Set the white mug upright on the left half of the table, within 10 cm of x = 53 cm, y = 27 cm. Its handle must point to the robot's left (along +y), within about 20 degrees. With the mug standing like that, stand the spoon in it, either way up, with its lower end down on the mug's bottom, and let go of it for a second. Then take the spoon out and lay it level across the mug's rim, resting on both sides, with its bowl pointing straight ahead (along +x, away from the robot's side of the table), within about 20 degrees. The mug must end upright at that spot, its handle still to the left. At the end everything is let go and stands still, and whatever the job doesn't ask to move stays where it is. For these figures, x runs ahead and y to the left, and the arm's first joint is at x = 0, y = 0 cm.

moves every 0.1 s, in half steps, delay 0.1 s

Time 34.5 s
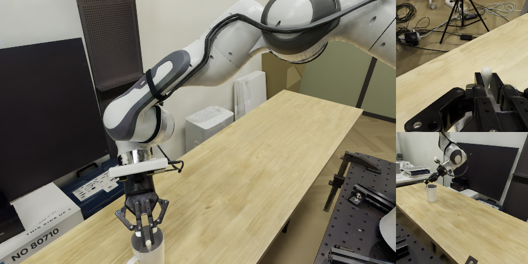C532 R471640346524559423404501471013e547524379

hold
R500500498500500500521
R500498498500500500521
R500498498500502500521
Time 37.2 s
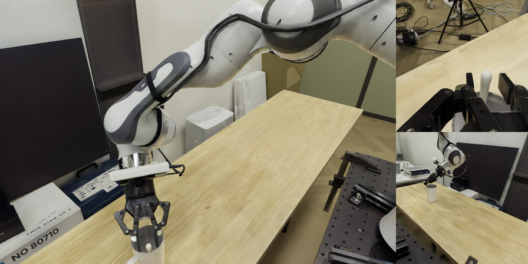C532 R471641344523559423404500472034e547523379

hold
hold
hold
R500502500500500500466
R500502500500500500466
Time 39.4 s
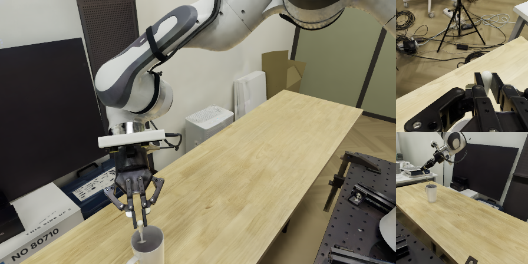C532 R469616340522558422405497470013e551507378

R532482500542484508490
R530518510548478510490
R528534516550474512490
R524538522552472516490
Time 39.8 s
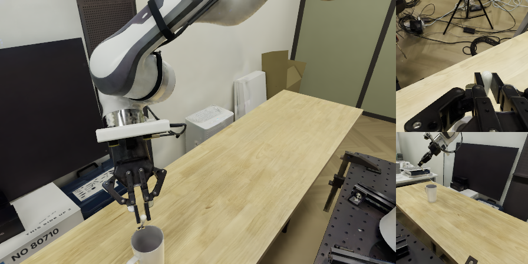C532 R473609338524572435408497461013e555493371

R520536526552472520490
R520534528552472522490
R520532530550470524490
R520538530548470526490
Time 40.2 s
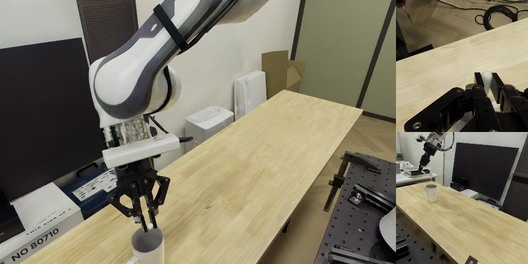C532 R475616339524586454413498450013e556487365

R518542528548470528490
R516550528546470530490
R516554526544472532490
R514554522542472532490
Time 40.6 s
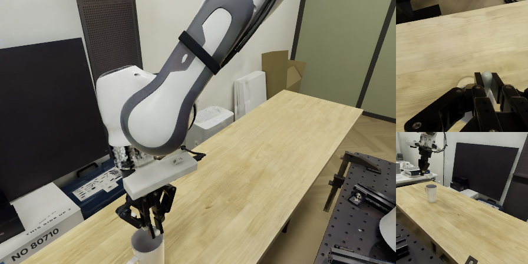C532 R477625343514597480424498435013e557483357

R512554520540472534490
R508552518538472536490
R506548514534474534490
R502532508524482524490
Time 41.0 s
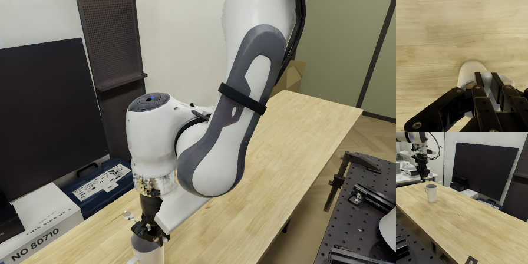C532 R480635346498600500434499424013e555482350

R496528502518486518490
R488528502514490514490
R484532504512492514490
R486534502510492510490
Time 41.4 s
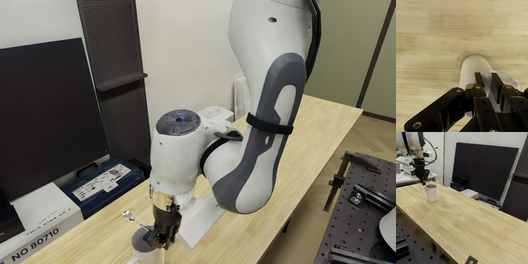C532 R482639347488599508440499420013e553483342

R486534500508494506490
R484530498506496504490
R482528500
R480526500
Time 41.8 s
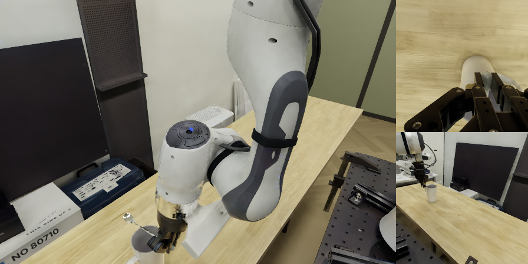C532 R482643347485598510442500419013e550486338

R478524500
R476522500
R474518498
R474514498
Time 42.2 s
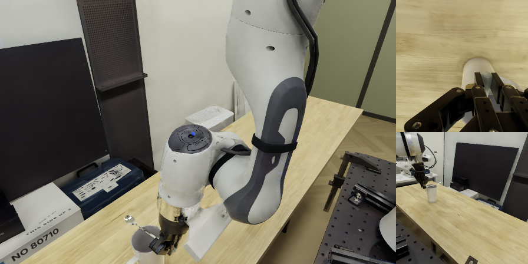C532 R483645347485598510441499419013e549487337

R474512498
R476512500
R476512500
R480512500
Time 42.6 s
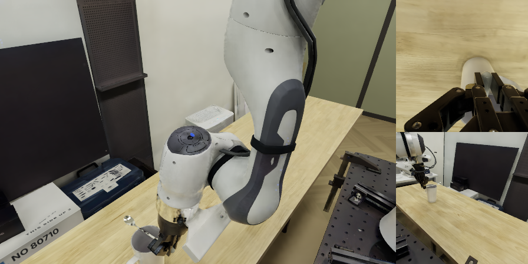C532 R482645347485598511442500419013e549487337

R486510498
R492506500
hold
hold
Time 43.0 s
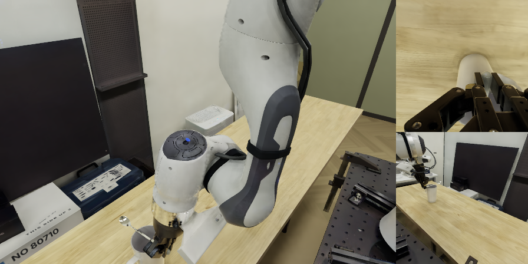C532 R479646347483598512442500418013e547489336

R504502502
R504502502
R504502502
R504502502
R504502502
R504502502
R504502502
R504502502
R504502502
R504502502
R504502502
R504502500500500500521
R504500500500500500521
R504500500500500500521
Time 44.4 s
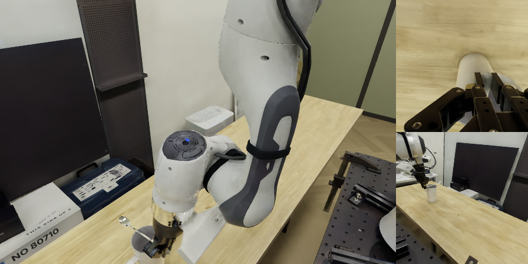C532 R480647347484598512442500418018e547490336

R500496498500500500512
R494484494
R492476494
R492460494
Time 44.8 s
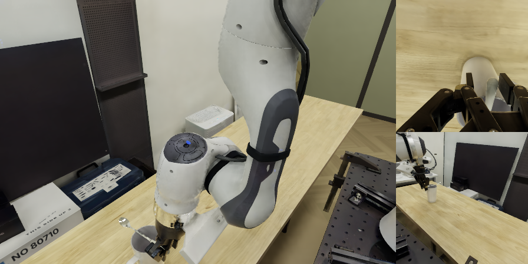C532 R481648348485598512442501418034e547490336

R492442494
R494416494498500502515
R502396494498500500515
R508376496498498500530
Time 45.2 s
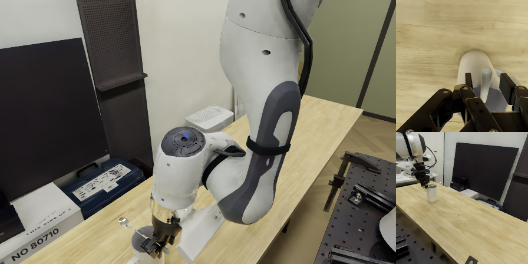C532 R479645348483598512442500419037e548488336

R514362496500496498521
R518368496500496498530
R520378494500496496524
R522406494498496496520
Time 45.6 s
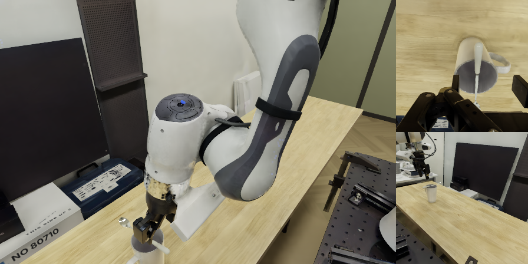C532 R477629348482598513441500419065e557478340

R522428492498496496510
R522454492
R520472492
R516482492
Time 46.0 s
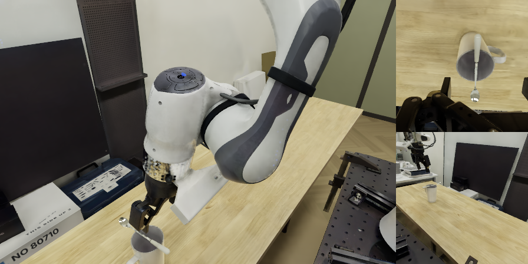C532 R478618348483598513441500419085e565471341

R514486492
R510484492
R508484494
R506486496
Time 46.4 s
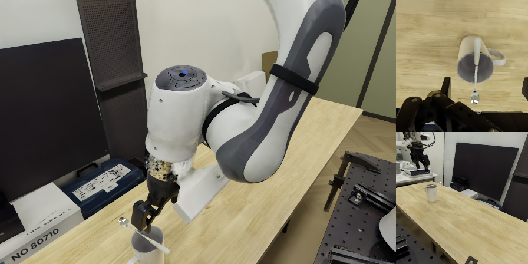C532 R479618347484598512441500419085e566470341

R504490498
R502496500
hold
R498504500
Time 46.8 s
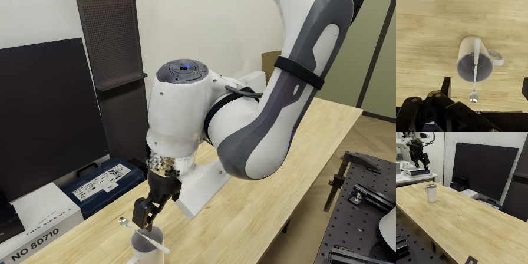C532 R480616347484598512442500418085e568469341

R498504500
R498504500
R498504500
R498504500
R498504500
R498504500
R498504500
R498504500
R498504500
R498504500
R496504500
R496502500
R496502500
R494500500
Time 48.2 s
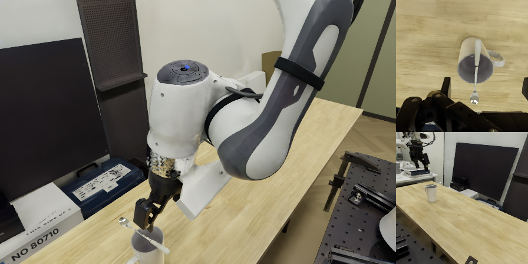C532 R480616347484598512442500418085e568469341

R494500500
R494500500
R496500500
hold
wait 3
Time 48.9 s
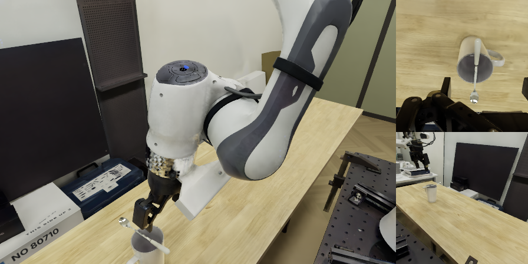C532 R480616347484598512442500418085e567469341

hold
hold
hold
hold
